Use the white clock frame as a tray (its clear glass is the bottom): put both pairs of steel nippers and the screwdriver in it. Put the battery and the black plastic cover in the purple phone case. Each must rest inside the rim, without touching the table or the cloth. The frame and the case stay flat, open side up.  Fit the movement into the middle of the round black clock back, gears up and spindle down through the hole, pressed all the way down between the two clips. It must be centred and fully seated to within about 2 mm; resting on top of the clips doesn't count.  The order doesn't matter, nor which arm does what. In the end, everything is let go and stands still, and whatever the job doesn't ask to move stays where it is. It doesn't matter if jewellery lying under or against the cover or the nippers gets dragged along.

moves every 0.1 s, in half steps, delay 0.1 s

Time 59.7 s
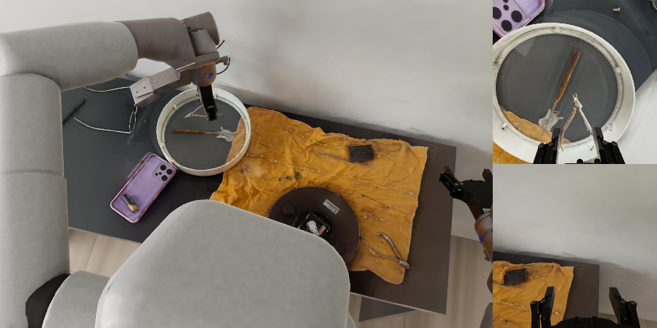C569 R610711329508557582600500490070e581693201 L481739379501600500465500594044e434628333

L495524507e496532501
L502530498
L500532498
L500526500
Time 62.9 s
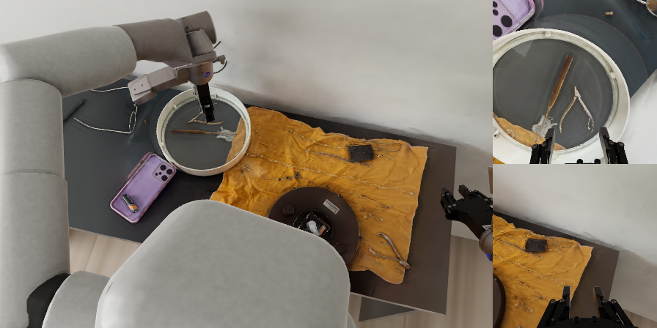C569 R604717320488565575599500516029e590683193 L478740380500600500466500594058e431632333

R480540447483466495500 L437486497
R482540446485466495500 L437490497
R483540448485468495500 L434492495
R481540449484468493500 L434492493
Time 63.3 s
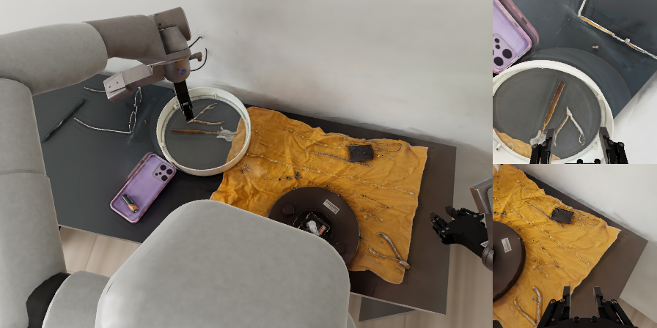C569 R598726309472574561591500542029e599671190 L464737379500600500466500594058e420628331

R479538449484466491500 L432490496
R476538447484466493500 L432490496e443502478
R476538447486466492500 L434492495e443506476
R478538447486466490500 L440494492
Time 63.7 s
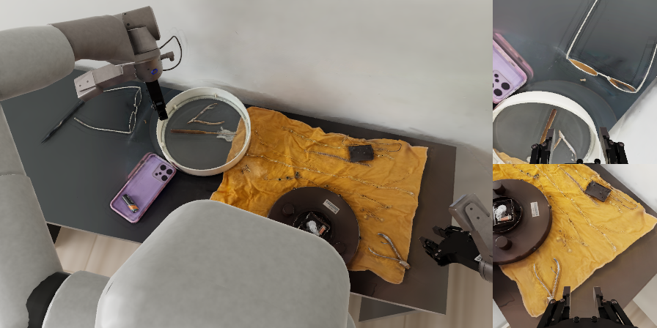C569 R594732300464580548579499561029e604665190 L452735379499600501466499594058e412626327

R476538447486466490500 L440492492
R476538447488466488500 L434490495
R486524468493480493500 L461494497e468508481
R492508487496494501500 L465496498e471510483
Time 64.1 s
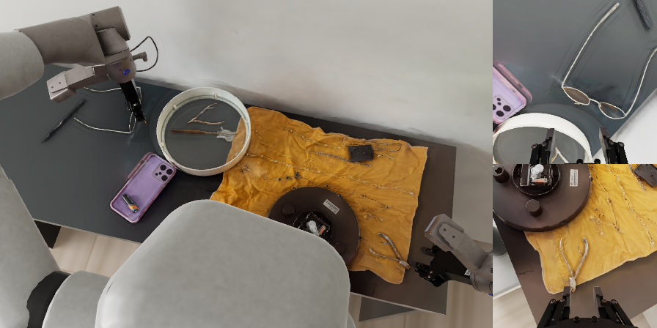C569 R590739290461587532562499578029e608659191 L438733378499600501466499594058e403626322

L469498495
L461496497
L477496498
L482498499
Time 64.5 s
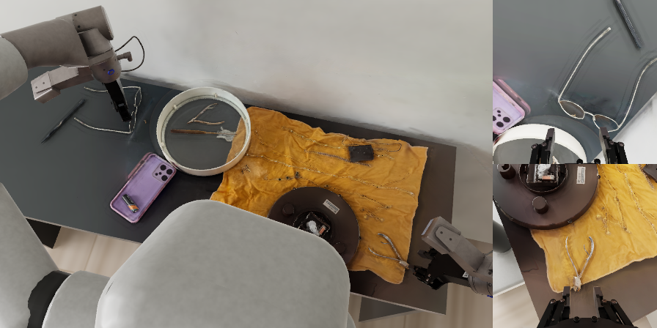C569 R590739290461586531562500578029e608659192 L433733377500600500466500594058e399627320

L479498498
L477498498
L484498499
L486498498
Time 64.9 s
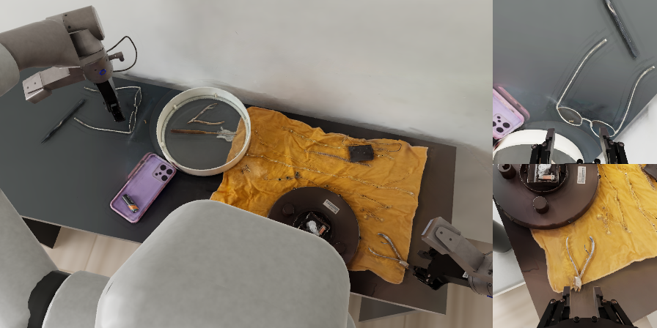C569 R590739289461586531562500578029e608658192 L429733377500600500466500594058e397626318

L484498499
L484498499
L486498498
L492498499
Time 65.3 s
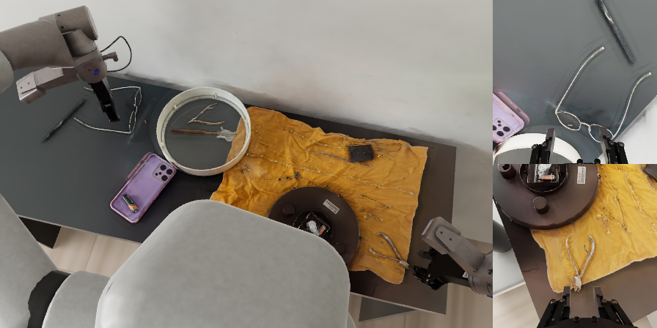C569 R590739289461586531562500578029e608659192 L427732376500600500466500594058e395626317

hold
hold
hold
R492518503
R487532506500502500500
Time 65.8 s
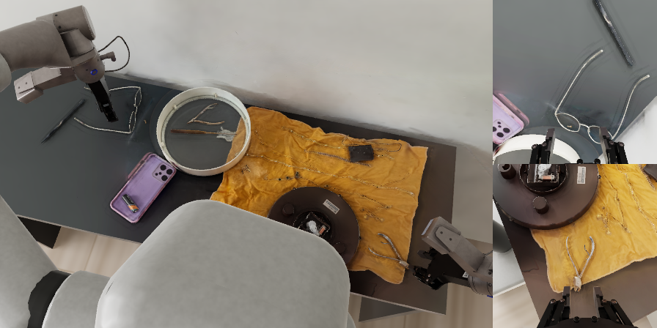C569 R589740290461586531562500578029e608659192 L426732376500600500466500594058e395626317

R487532506
R491526506
R495522505502502498500
R496520503
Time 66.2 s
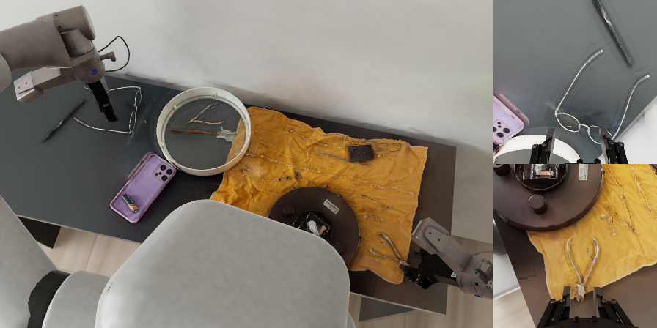C569 R587746291461587532563500577029e609660194 L426732376500600500466500594058e395626317

R496516503
R496516503
R499512504
R498512502
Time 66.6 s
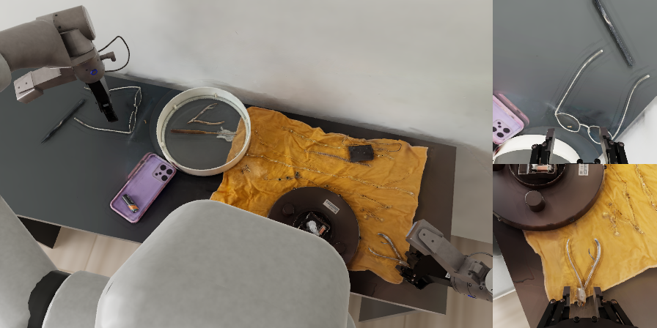C569 R586749291461587532563500577029e609661195 L426732376500600500466500594058e395626317

R500514502
R500510502
hold
hold
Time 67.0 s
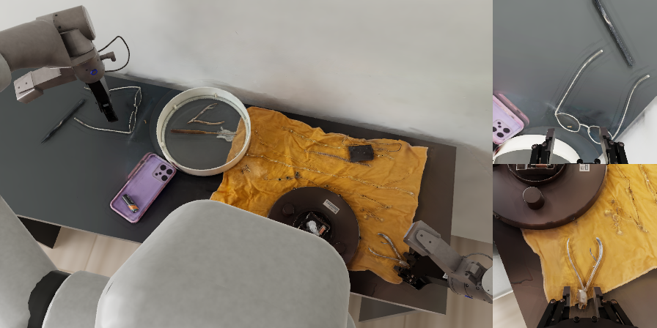C569 R586751291461587532563500577029e609662195 L426732376500600500466500594058e395626317

hold
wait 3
R500504500500502500471
R500506500500500500471
R500504498500500500484
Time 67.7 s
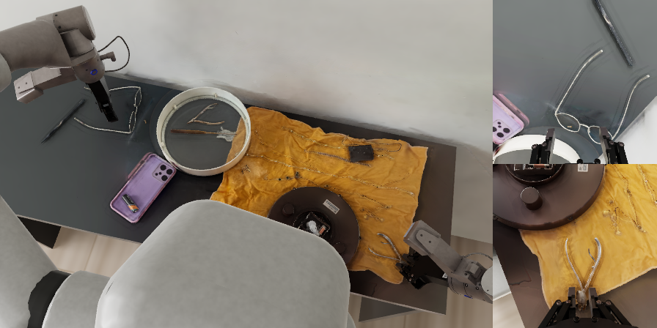C569 R586751291462586533564499577013e609662195 L426732376500600500466500594058e395626317

R502504498498500500488
R502474498498500500488
R501446496498500500488
R500428498
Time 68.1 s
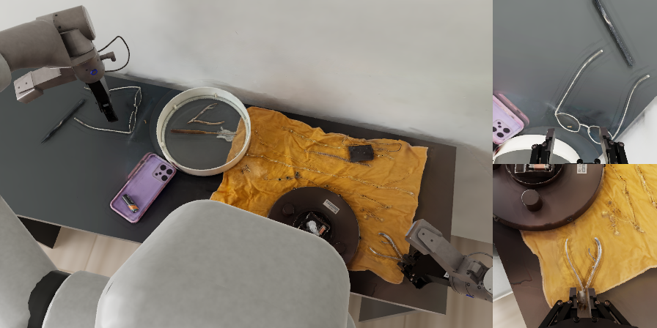C569 R586748291461586532564500577013e609661195 L426732376500600500466500594058e395626317

R499430496
R498458498
R498488498
R497500496
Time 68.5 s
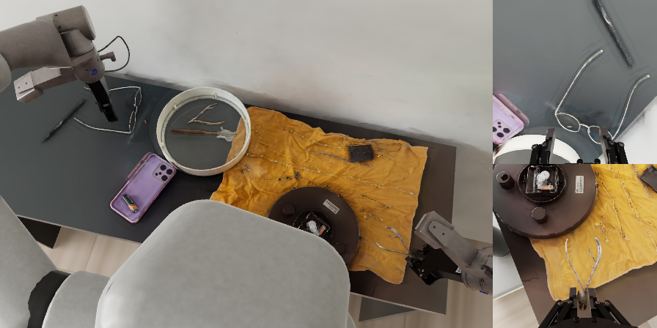C569 R587737292462587532564499577013e609658193 L426732376500600500466500594058e395626317

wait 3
R474500513500496500490
R450500529500492500490
R440496541502488500490
R443496543502488500490
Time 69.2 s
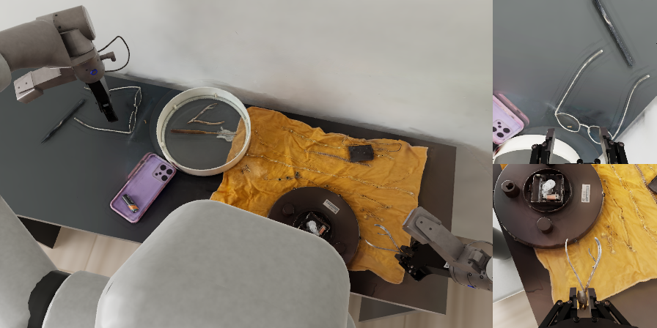C569 R580738294460587530562501579013e612659197 L426732376500600500466500594058e395626317

R443496543502488500490
R443494545502488498490
R443492547502490498490
R442492549504490499490
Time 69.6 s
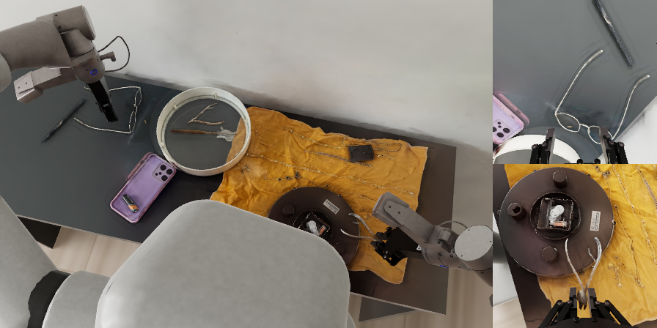C569 R567739302459587526555501584013e615663209 L426732376500600500466500594058e395626317

R438492550504490501490
R439492547502490502490
R439492547502490502490
R440494549504490501490
